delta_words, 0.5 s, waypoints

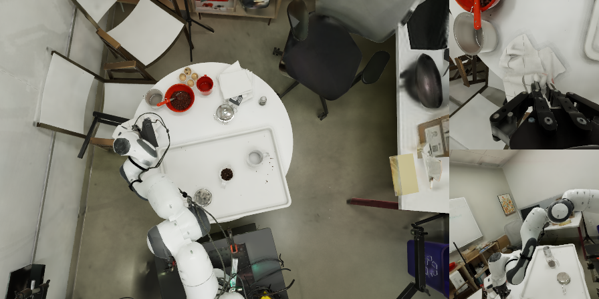R -424 1403 281, -5 94 33, 22 33 -92, 15. Camera 1506, 0 99 15, 100 0 0

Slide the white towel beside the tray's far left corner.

R right 47 down 13 away 40 ccw 11 tipleft 1 close 15
